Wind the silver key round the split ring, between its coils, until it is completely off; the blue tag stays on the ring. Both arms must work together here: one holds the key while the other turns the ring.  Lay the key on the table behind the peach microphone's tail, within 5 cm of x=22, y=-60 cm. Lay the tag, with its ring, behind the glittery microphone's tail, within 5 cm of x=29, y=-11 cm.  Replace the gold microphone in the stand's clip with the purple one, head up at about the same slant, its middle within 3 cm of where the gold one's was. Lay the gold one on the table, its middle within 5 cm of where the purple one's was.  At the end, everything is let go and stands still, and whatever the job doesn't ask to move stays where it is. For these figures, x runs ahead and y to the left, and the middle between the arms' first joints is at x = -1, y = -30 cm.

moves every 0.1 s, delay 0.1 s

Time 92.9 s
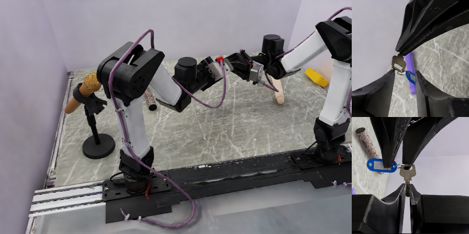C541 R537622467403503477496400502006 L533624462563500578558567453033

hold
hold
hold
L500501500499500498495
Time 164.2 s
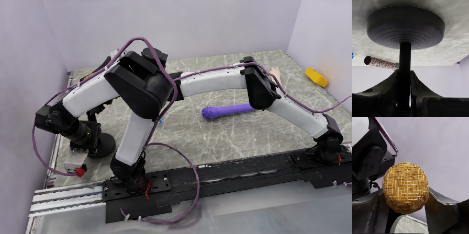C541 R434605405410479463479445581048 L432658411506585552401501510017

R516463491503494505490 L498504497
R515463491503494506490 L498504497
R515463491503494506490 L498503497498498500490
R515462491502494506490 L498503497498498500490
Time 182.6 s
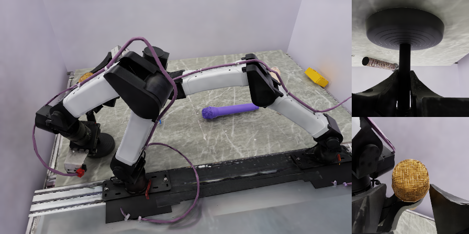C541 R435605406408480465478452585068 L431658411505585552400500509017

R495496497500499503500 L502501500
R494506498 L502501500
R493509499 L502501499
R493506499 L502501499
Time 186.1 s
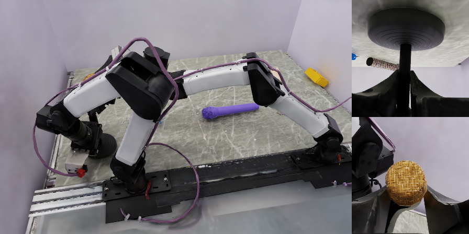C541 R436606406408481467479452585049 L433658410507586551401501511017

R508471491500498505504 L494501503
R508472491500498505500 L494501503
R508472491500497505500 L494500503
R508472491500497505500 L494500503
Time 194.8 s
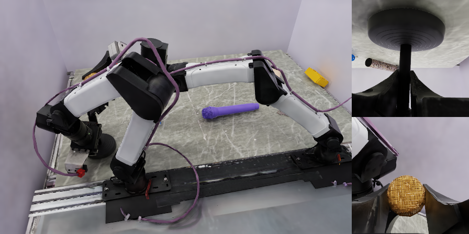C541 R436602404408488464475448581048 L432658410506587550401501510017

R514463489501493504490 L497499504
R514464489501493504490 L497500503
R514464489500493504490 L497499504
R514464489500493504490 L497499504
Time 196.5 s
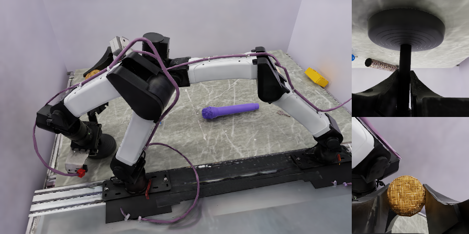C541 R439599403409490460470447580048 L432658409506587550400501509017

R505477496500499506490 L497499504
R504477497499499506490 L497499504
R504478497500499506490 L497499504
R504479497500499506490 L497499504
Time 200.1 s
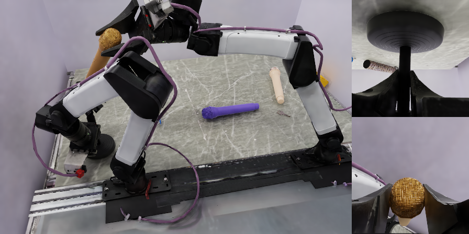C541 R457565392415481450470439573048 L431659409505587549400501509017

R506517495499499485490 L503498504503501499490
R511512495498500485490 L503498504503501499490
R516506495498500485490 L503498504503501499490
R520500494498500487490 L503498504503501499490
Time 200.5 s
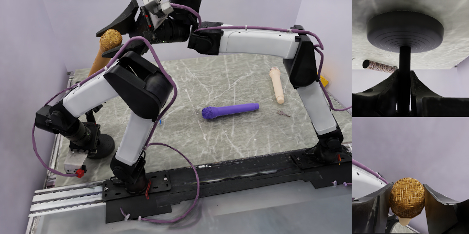C541 R457566392415484450468439573048 L431659409505587549400501508017

R518498493498500490490 L503498504503501499490
R515497493498499493490 L503498504503501499490
R512495493498498495490 L503498504503501499490
R511494492498498496490 L503498504503501499490
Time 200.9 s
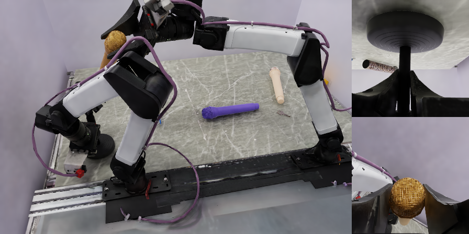C541 R460567392413490452465442574048 L431659409505587549400501508017

R511493492499498497490 L503498504503501499490
R511492492499498497490 L503498504503501499490
R510490492 L503498504503501499490
R509490493 L503498504503501499490
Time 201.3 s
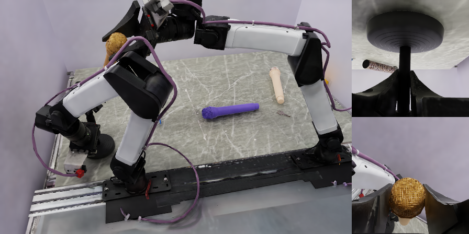C541 R460568392413493452463444574048 L431659409505587549400501508017

R506491495 L503498504503501499490
R503494497 L503498504503501499490
R500497499 L503498504503501499490
R500498499 L503498504503501499490
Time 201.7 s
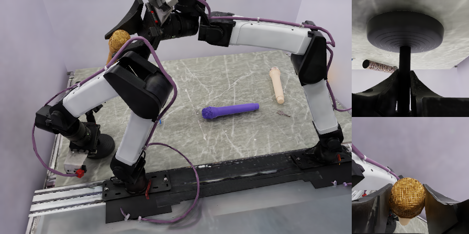C541 R462566391413493451463444574048 L431659409505587549400501508017

R499498499 L503498504503501499490
R499498499 L503498504503501499490
R499498500 L503498504503501499490
L503498504503501499490
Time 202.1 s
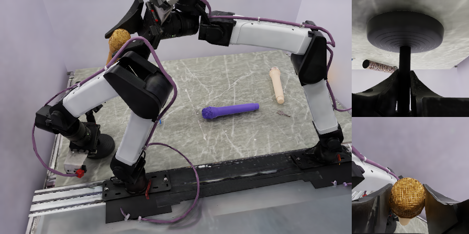C541 R463565390413493451463445574048 L431659409505587549400501508017

R498503500 L503498504503501499490
R498503500 L503498504503501499490
R498503500 L503498504503501499490
R498503500 L503498504503501499490
R500503503 L503498504503501499490
R501502505 L503498504503501499490
R506501513 L503498504503501499490
R510500520 L503498504503501499490
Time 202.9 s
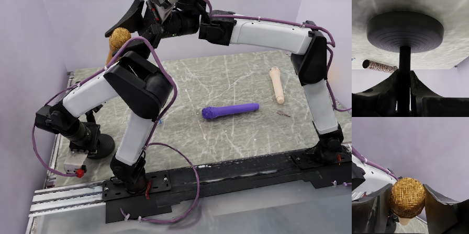C541 R463565390414493450462444574048 L431659409505587549400501508017

R517499531 L503498504503501499490
R523496541499502500490 L503498504503501499490
R526492547498505501490 L503498504503501499490
R527490547497507501490 L503498504503501499490
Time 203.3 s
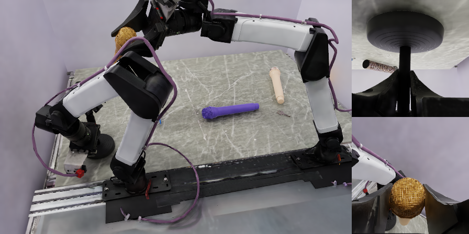C541 R466567398413494451461446575048 L431659409505587549400501508017

R520491532498505501490 L503498504503501499490
R516498532497507500490 L503498504503501499490
R513505537495510498490 L503498504503501499490
R510510535495510497490 L503498504503501499490
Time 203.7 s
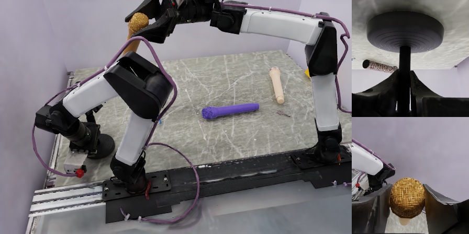C541 R472563409410492456467447578048 L431659409505587549400501508017

R512509542494514497490 L503498504503501499490
R513507547493517498490 L503498504503501499490
R513506542494517498490 L503498504503501499490
R515505546493518499490 L503498504503501499490
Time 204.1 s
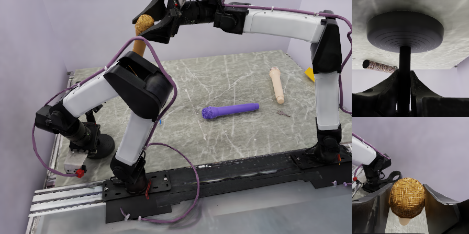C541 R474567418406494465472453584048 L431659409505587549400501508017

R516506549493520499490 L503498504503501499490
R515508544493518498490 L503498504503501499490
R518509548493519498490 L503498504503501499490
R520509549493520499490 L503498504503501499490
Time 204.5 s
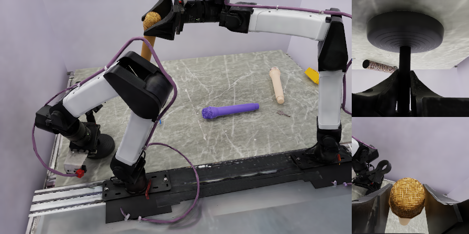C541 R478569429402495479483459590048 L431659409505587549400501508017

R519510543493518499490 L503498504503501499490
R522509546493519499490 L503498504503501499490
R524509546493520500490 L503498504503501499490
R523509541494518500490 L503498504503501499490
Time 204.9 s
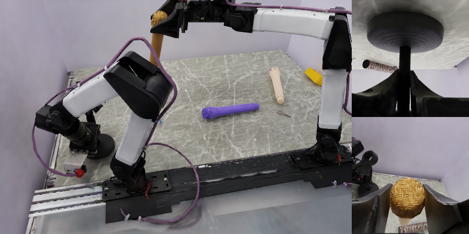C541 R483572439400497494496465594048 L431659409505587549400501508017

R526510544494519500490 L503498504503501499490
R528509544494520501490 L503498504503501499490
R526509540494518501490 L503498504503501499490
R529510541494519501490 L503498504503501499490
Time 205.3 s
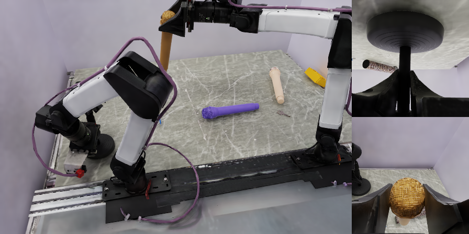C541 R489576450400499509509471595048 L431659409505587549400501508017

R531510542493520501490 L503498504503501499490
R529510537494518501490 L503498504503501499490
R533511539494519501490 L503498504503501499490
R535512539494520502490 L503498504503501499490
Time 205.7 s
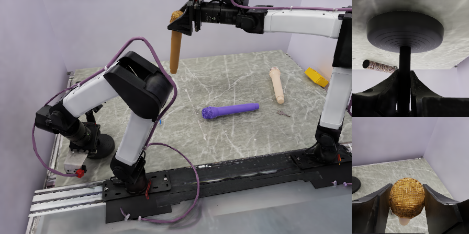C541 R496579459403500524523477594048 L431659409505587549400501508017

R533512535495518502490 L503498504503501499490
R536512536494520502490 L503498504503501499490
R537511536494520503490 L503498504503501499490
R535511532495519502490 L503498504503501499490
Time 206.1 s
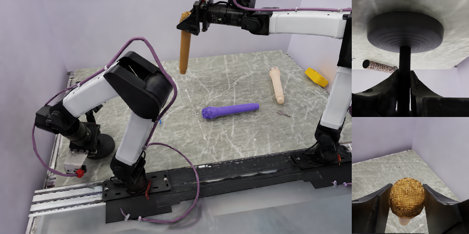C541 R504582468408503538537482591048 L431659409505587549400501508017

R539512533495519503490 L503498504503501499490
R541513533495520503490 L503498504503501499490
R538513530496518503490 L503498504503501499490
R541513530496520503490 L503498504503501499490
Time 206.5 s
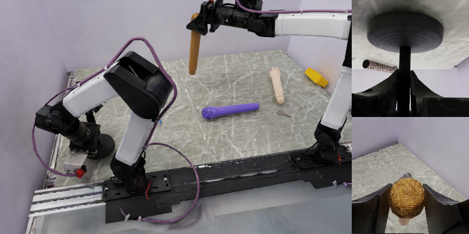C541 R513586475415504552551487585048 L431659409505587549400501508017

R543513529496520503490 L503498504503501499490
R540514526496519503490 L503498504503501499490
R543515527496519503490 L503498504503501499490
R544517527496520504490 L503498504503501499490
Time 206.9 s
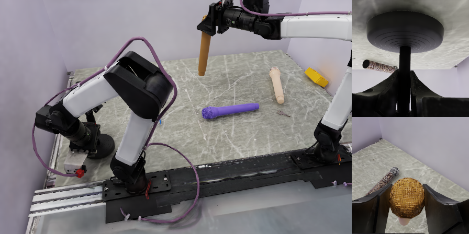C541 R523590482424506564564492577048 L431659409505587549400501508017

R538516523496517503490 L503498504503501499490
R537519523497516503490 L503498504503501499490
R535521524498514503490 L503498504503501499490
R533529525499512502490 L503498504503501499490
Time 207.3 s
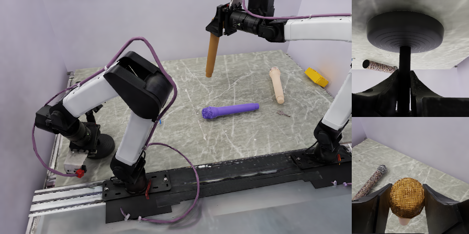C541 R532594487433508574574496568048 L431659409505587549400501508017

R529532525499509502490 L503498504503501499490
R520523519500507502490 L503498504503501499490
R514522516501504502490 L503498504503501499490
R510524515 L503498504503501499490
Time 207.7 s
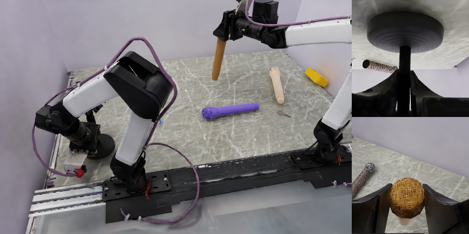C541 R540600493439508579579498562048 L431659409505587549400501508017

R509530515 L503498504503501499490
R508532514 L503498504503501499490
R507530512 L503498504503501499490
R506525509 L503498504503501499490
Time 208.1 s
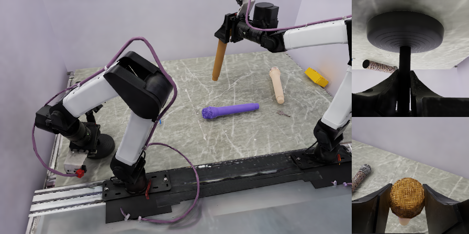C541 R541604496440506580580498560048 L431659409505587549400501508017

R506524509 L503498504503501499490
R507524509 L503498504503501499490
R506525508 L503498504503501499490
R507526508498501498490 L503498504503501499490
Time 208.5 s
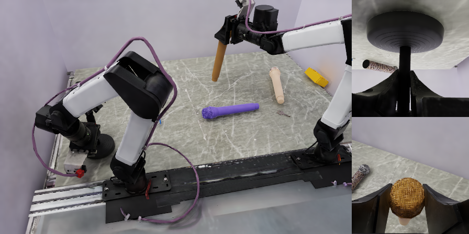C541 R542605497439505579579498561048 L431659409505587549400501508017

R507526508498501498490 L503498504503501499490
R506524507498501498490 L503498504503501499490
R506522505498501498490 L503498504503501499490
R505520504498501498490 L503498504503501499490
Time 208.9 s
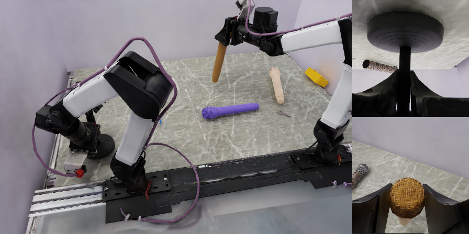C541 R542607499439505579579498561048 L431659409505587549400501508017

R505520504498501498490 L503498504503501499490
R505520504498501498490 L503498504503501499490
R506520504498501498490 L503498504503501499490
R505518503498501498490 L503498504503501499490
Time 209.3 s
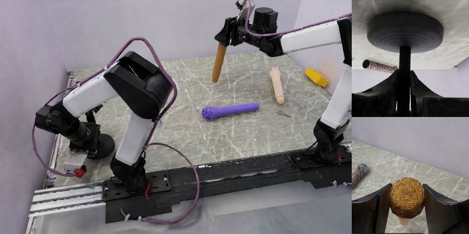C541 R543608499439505579579499561048 L431659409505587549400501508017

R503511502 L503498504503501499490
R501502501 L503498504503501499490
R500497500 L503498504503501499490
R500497500 L503498504503501499490
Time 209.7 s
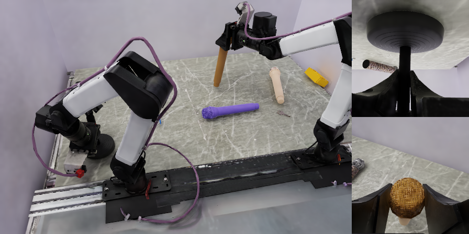C541 R544612499440508580580499560048 L431659409505587549400501508017

L503498504503501499490
L503498504503501499490
L503498504503501499490
R499507506494500495490 L503498504503501499490
R498514513488500491490 L503498504503501499490
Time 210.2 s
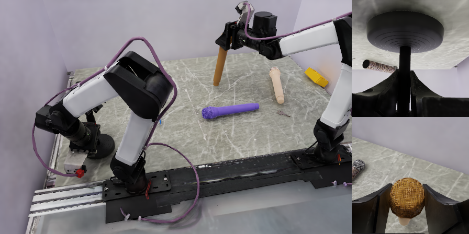C541 R544612499440507580580499560048 L431659409505587549400501508017

R492522521483500487490 L503498504503501499490
R486527525481500486490 L503498504503501499490
R482532526479500484490 L503498504503501499490
R480537525477500483490 L503498504503501499490
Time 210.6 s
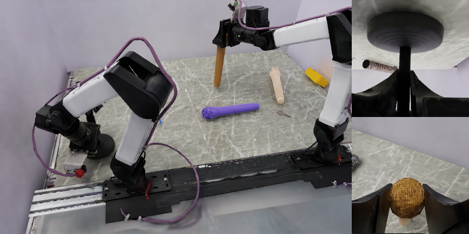C541 R541616507442521578580499560048 L431659409505587549400501508017

R479536526477500483490 L503498504503501499490
R480534524478500484490 L503498504503501499490
R489527513483500487490 L503498504503501499490
R491529511485500488490 L503498504503501499490
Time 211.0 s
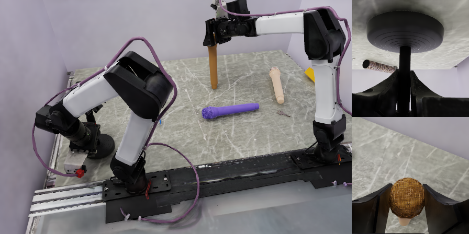C541 R532623518445541573580499560048 L431659409505587549400501508017

R490535512485500488490 L503498504503501499490
R490535512486500489490 L503498504503501499490
R489543513487500490490 L503498504503501499490
R492548510487500490490 L503498504503501499490
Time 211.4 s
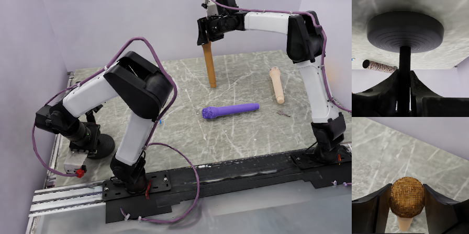C541 R527627526448548570580500560048 L431659409505587549400501508017

R494547506488500490490 L503498504503501499490
R493554507489500491490 L503498504503501499490
R495560505489500491490 L503498504503501499490
R497557503489500491490 L503498504503501499490
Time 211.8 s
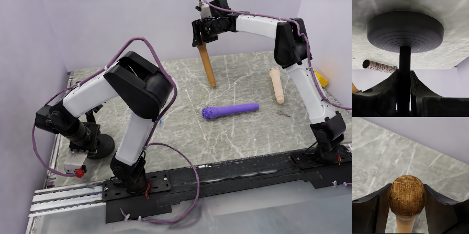C541 R522632532448550569580500560048 L431659409505587549400501508017

R498565502489500491490 L503498504503501499490
R498567501489500491490 L503498504503501499490
R499549499492500493490 L503498504503501499490
R497540501495500495490 L503498504503501499490
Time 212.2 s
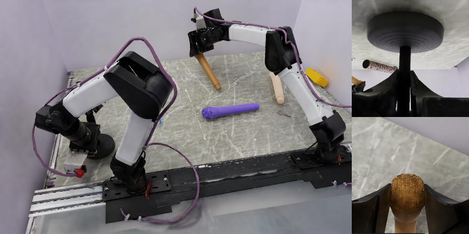C541 R520648535450556566580500560048 L431659409505587549400501508017

R498532500496500496490 L503498504503501499490
R497521502498500498490 L503498504503501499490
R497520503 L503498504503501499490
R497519503 L503498504503501499490
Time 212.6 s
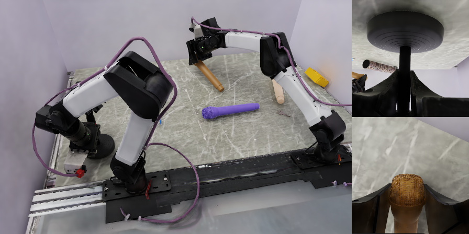C541 R520658536452560564580500560048 L431659409505587549400501508017

R496515503 L503498504503501499490
R496515502 L503498504503501499490
R496514502 L503498504503501499490
R497513501 L503498504503501499490
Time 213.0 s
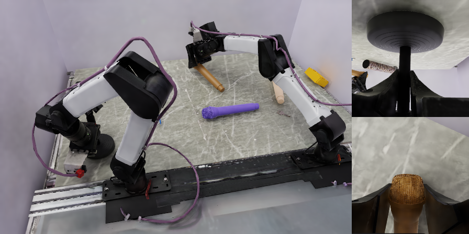C541 R519662536452560563580500560048 L431659409505587549400501508017

R497512501 L503498504503501499490
R497513500 L503498504503501499490
R498515500 L503498504503501499490
R499515500 L503498504503501499490
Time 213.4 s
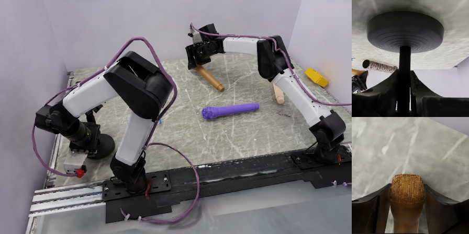C541 R519663537452560564580500560048 L431659409505587549400501508017

R499514499 L503498504503501499490
R499513498 L503498504503501499490
R499513497 L503498504503501499490
R500512497 L503498504503501499490
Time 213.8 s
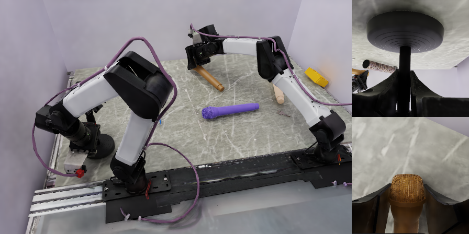C541 R518664537451559564580500560048 L431659409505587549400501508017

R500512497 L503498504503501499490
R501512497 L503498504503501499490
R502510498 L503498504503501499490
R502508498 L503498504503501499490
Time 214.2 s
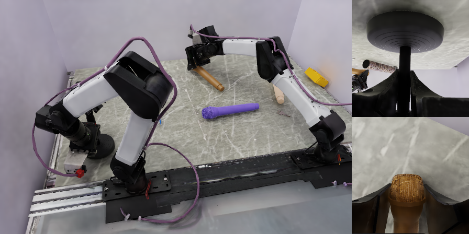C541 R518665538451559564580500560048 L431659409505587549400501508017

R502505498 L503498504503501499490
R501501498 L503498504503501499490
L503498504503501499490
R501499499 L503498504503501499490
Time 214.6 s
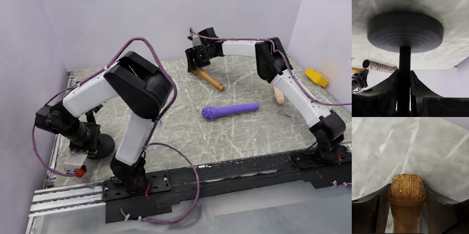C541 R519667537452560564580500560048 L431659409505587549400501508017

L503498504503501499490
R501499499 L503498504503501499490
R500498499 L503498504503501499490
R500497500 L503498504503501499490
R500497500 L503498504503501499490
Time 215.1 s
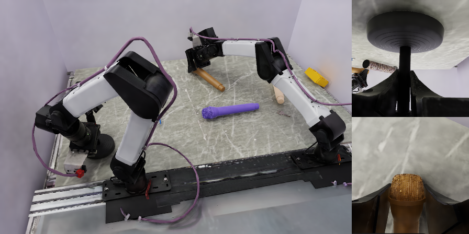C541 R519668537452561563580500560048 L431659409505587549400501508017

R499497500 L503498504503501499490
R499496501 L503498504503501499490
R499497501501500500517 L503498504503501499490
R499496501501500500517 L503498504503501499490
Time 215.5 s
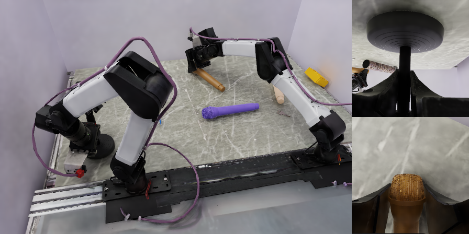C541 R519668537452561563580500560048 L431659409505587549400501508017

R499496501501500500516 L503498504503501499490
R500497501 L503498504503501499490
R499497501 L503498504503501499490
R499497501 L503498504503501499490
